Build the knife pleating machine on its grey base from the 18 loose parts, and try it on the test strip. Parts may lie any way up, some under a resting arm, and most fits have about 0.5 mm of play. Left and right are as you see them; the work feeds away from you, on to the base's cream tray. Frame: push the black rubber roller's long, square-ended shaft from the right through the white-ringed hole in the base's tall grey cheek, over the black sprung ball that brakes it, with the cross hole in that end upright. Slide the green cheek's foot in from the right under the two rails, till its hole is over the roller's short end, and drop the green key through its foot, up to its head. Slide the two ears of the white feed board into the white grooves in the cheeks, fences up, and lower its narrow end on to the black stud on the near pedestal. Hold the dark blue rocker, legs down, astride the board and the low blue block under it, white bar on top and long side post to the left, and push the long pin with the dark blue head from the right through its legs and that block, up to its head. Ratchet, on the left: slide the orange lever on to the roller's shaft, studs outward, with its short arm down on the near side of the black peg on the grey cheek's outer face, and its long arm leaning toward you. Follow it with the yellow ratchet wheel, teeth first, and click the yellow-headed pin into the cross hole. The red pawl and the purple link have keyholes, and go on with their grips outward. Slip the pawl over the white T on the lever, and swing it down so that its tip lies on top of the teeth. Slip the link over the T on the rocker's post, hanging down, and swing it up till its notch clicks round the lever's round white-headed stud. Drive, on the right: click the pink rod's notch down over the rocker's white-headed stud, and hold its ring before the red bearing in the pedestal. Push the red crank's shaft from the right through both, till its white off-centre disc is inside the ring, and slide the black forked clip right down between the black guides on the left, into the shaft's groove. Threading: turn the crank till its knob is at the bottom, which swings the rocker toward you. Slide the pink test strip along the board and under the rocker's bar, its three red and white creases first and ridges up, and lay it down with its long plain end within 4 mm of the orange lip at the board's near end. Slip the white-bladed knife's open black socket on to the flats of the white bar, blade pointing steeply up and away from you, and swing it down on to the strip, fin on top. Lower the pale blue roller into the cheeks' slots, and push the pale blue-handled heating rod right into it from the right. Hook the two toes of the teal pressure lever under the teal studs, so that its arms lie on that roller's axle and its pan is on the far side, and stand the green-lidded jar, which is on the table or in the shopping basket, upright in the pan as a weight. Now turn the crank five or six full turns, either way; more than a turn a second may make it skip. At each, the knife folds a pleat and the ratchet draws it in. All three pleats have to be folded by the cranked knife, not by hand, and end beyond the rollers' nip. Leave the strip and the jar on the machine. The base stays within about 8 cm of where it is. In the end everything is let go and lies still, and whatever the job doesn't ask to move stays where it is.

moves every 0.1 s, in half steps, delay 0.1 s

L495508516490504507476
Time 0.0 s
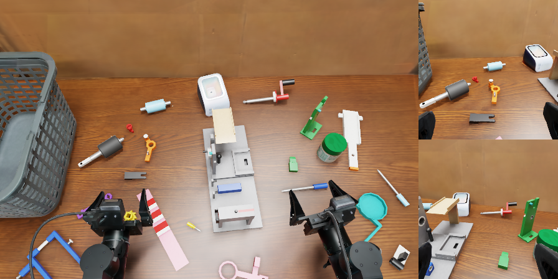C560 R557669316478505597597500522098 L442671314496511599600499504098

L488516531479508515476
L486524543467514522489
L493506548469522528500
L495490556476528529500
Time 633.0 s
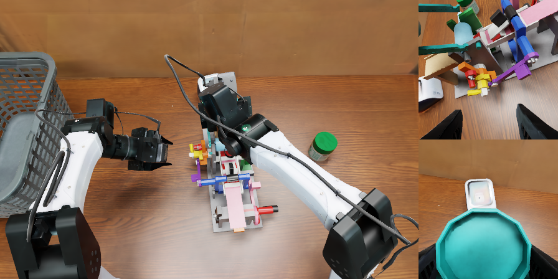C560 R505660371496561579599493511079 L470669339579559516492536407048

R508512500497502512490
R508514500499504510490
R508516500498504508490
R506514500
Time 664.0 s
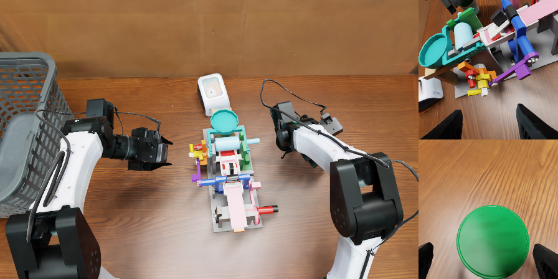C560 R581698362571564531539502408095 L470669339579559516492536407048

R526526493494500502500
R526528493492502502500
R526528493492502502500
R522524493494500504500
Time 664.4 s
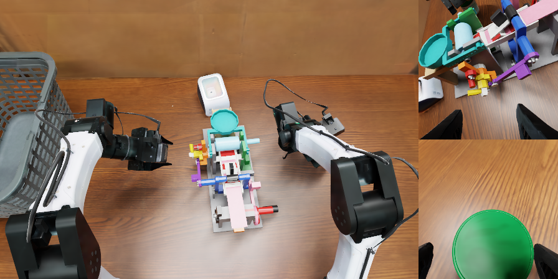C560 R583700363571563530539501408095 L470669339579559516492536407048

R518516493
R513514489494500504500
R511512489
R512512491
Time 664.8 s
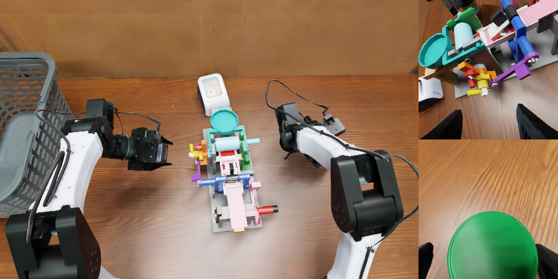C560 R584701363571564530539500408095 L470669339579559516492536407048

R510510491
R506504496
hold
hold
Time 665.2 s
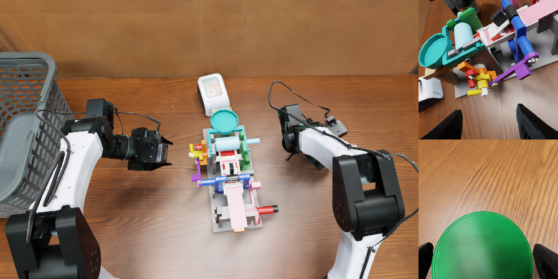C560 R586702362570566529539499408095 L470669339579559516492536407048

hold
hold
R500496500
hold
R500496500
R500496502
R500496502
R500496502
R500496502
R500496502
R500496502
R500496500
R500496502
R500496502
R500496502
R500496502
R500496500
R500496500
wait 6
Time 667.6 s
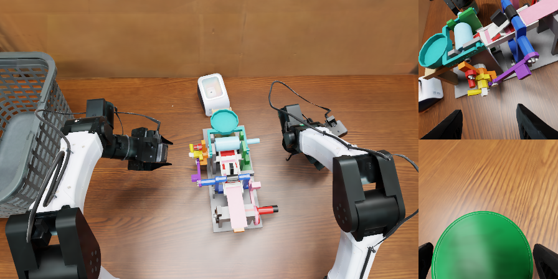C560 R586702362570566529539499408095 L470669339579559516492536407048

hold
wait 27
R500500500500500500467
R500500500500500500467
R500500502500500500484
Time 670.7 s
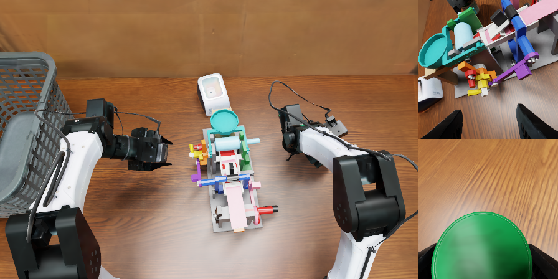C560 R586702362570565529539499408068 L470669339579559516492536407048

R500500500500500500495
R500500500500500500495
R500500500500500500495
R500500500500500500505
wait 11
R500482500500500500490
R500464500
R500448502
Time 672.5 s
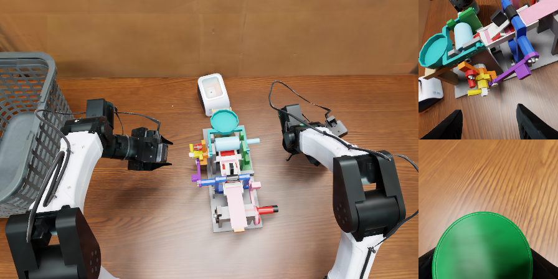C560 R586702360570566527539497408067 L470669339579559516492536407048

R499432512506500500490
R474428535510492501490
R449428553510484503490
R433434558508476504490
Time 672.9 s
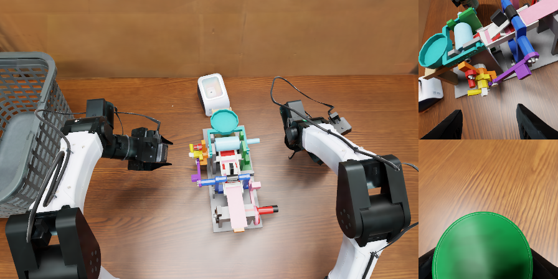C560 R585694361570566528539497408067 L470669339579559516492536407048

R417436557506470504490
R415438553502468504490
R420438548502470504490
R408430549502466504490
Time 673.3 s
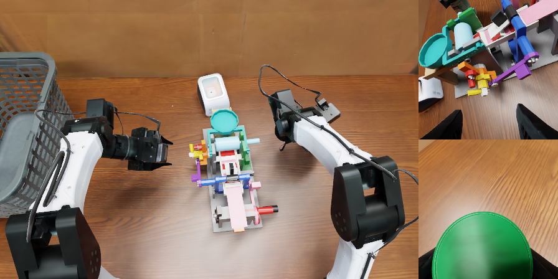C560 R574687368564567538552498415067 L470669339579559516492536407048

R394426548500462504490
R382420546502458504490
R378420543502456502490
R377426531500456500490
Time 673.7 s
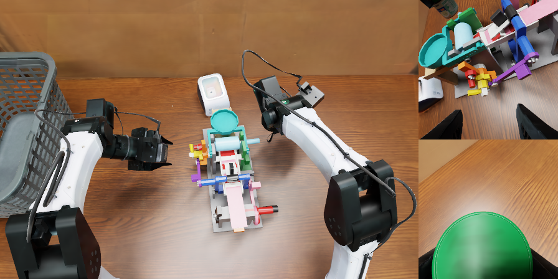C560 R558676374555567550567500426067 L470669339579559516492536407048

R377426527498454500490
R377428519498454500490
R376430513498454500490
R376438505498454498490
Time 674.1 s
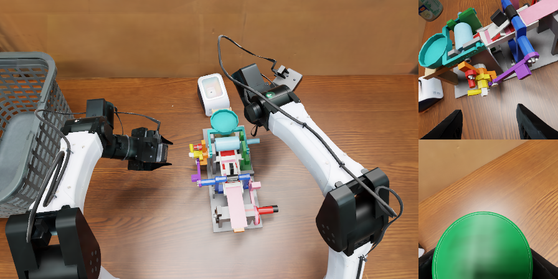C560 R540662376542567561582501442067 L470669339579559516492536407048

R374440499500452498490
R373446491498452498490
R373448483498450496490
R381462480500454496490
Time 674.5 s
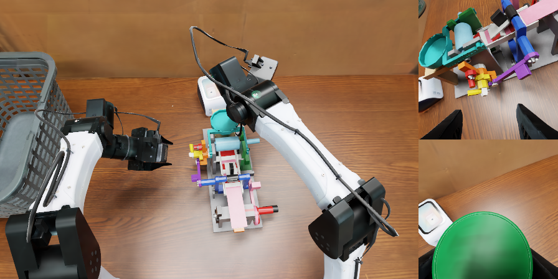C560 R522650374527565570593502463067 L470669339579559516492536407048

R393482480500458496490
R409492481498464496490
R437494491500474498490
R460510498500484500490
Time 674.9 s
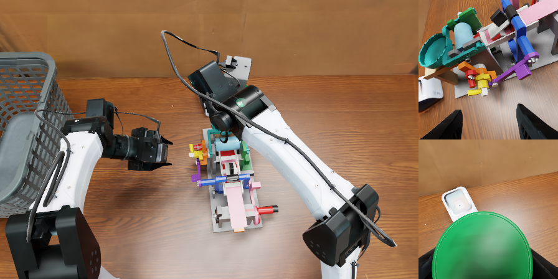C560 R510648370516566574598499479067 L470669339579559516492536407048

R474522501500490502490
R482536497498492500490
R486532493498492500490
R486512493500492502490
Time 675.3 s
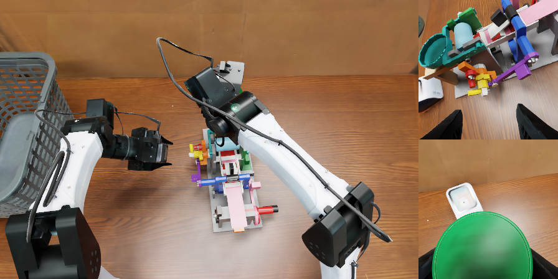C560 R508655371516566574598498481067 L470669339579559516492536407048

R487498491500494504490
R488492493502494504490
R486494493502494504490
R486500493502494504490
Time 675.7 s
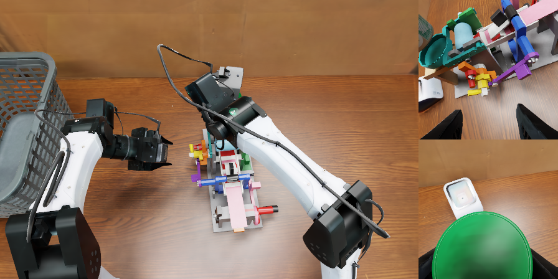C560 R509657371515566574598498481067 L470669339579559516492536407048

R486502495502494504490
R486496493502494504490
R486488493502494504490
R486482493502494504490
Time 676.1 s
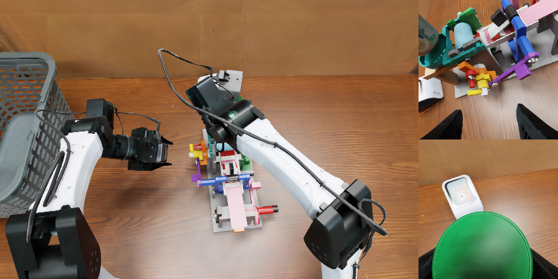C560 R509660371516566573598498481067 L470669339579559516492536407048

R486480495502494504490
R486482495502494504490
R486482495502494504490
R486482495502496504490
R488486497
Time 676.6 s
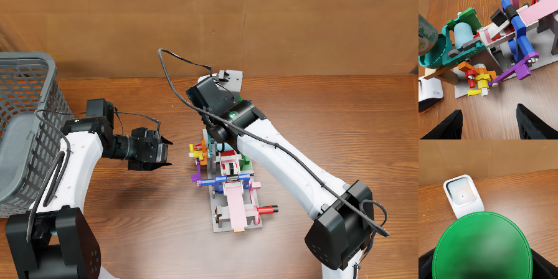C560 R508659370514566574598498483067 L470669339579559516492536407048

R492492500
R496492502
R498492502
R498492502
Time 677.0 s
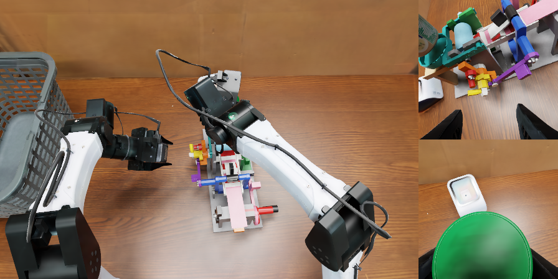C560 R507658370513566574599499484067 L470669339579559516492536407048

R500492502
R500496502
hold
hold
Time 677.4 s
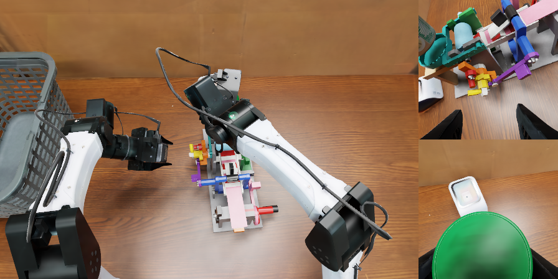C560 R507657370513566574599500484067 L470669339579559516492536407048

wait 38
R500506500
R498512500
R498514500
R498520498
R500528498
R502534496
R504540492
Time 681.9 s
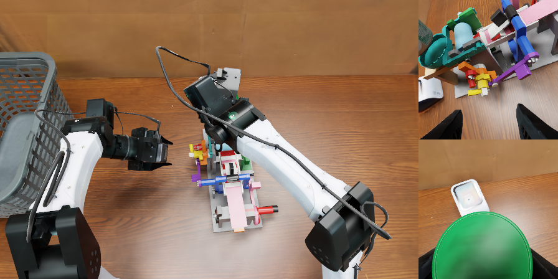C560 R506658371512564576599501483067 L470669339579559516492536407048

R504540492
R504536492
R504536492
R504536494
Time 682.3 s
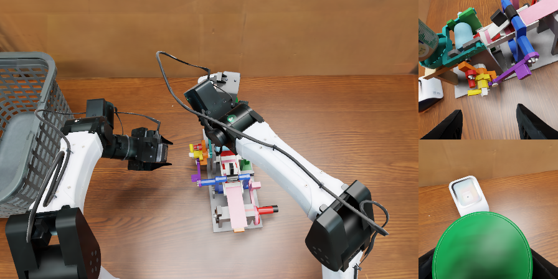C560 R506661371512565575599501483067 L470669339579559516492536407048

R504534492
R504528492
R504524492
R504522492
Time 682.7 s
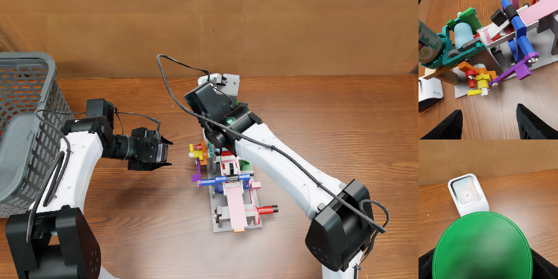C560 R506662371512565575599501483067 L470669339579559516492536407048

R504522492
R504522492
R504514494
R500504496
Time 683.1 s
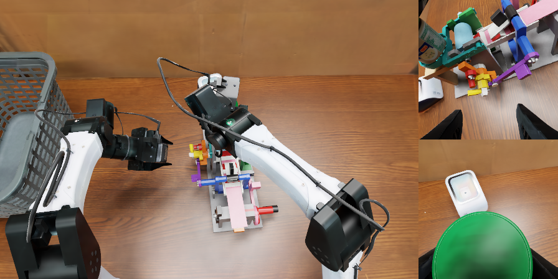C560 R507665370513566574599499483067 L470669339579559516492536407048

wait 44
R500504500
R500506500
R500508500
R500508500
R500506500
R500506500
R500506500
R500506500
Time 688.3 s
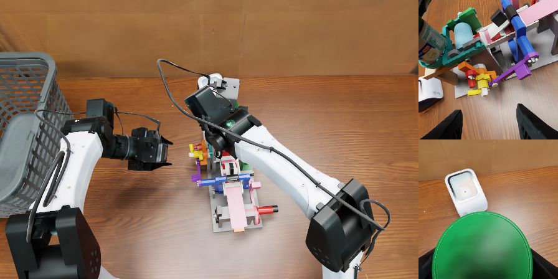C560 R507665370513566574599500483067 L470669339579559516492536407048

R500506500
R500506500
R500506500
R500506500
R500506500
R500506500
R500506500
R500506500
R500506500
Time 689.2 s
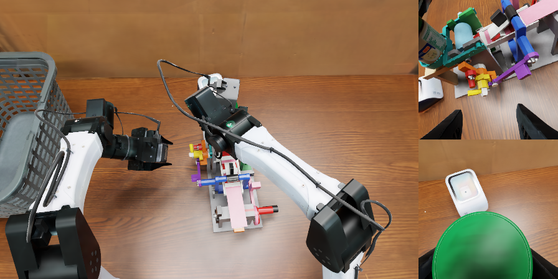C560 R506665370513565575599500483067 L470669339579559516492536407048

R500504500
R500504500
R500506500
R500504500
R500504500
R500504500
R500504500
R500504500
hold
R500504500
hold
R500502500500500500524
R500498500500500500524
R500498500500500500515
hold
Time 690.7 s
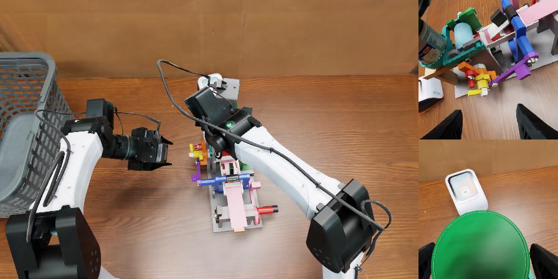C560 R507665370513565575599500483090 L470669339579559516492536407048

hold
hold
hold
hold
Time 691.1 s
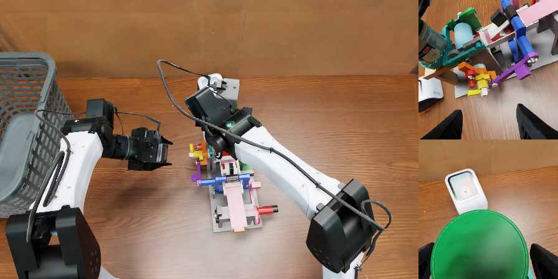C560 R507665370513565575599500483090 L470669339579559516492536407048

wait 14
R497486486
R494472470
R492458458
R492438456506500506500
R496426458510502507500
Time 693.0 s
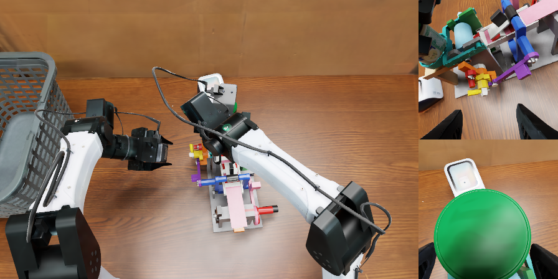C560 R505665363513568572599497485090 L470669339579559516492536407048

R498424460510504505500
R521438473501510512500
R537454488495514518500
R546464500491514523500
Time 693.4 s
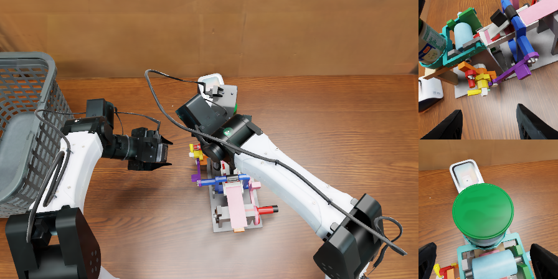C560 R506658357513570570599498484090 L470669339579559516492536407048

R538470506493512520500
R532474504493510520500
R526476497495508518500
R526476497495508516500
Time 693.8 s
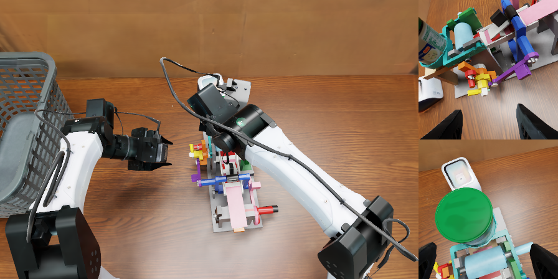C560 R510657358512575565597504478090 L470669339579559516492536407048

R526474497495508516500
R526472499497508516500
R526474499497508516500
R526474497497508514500
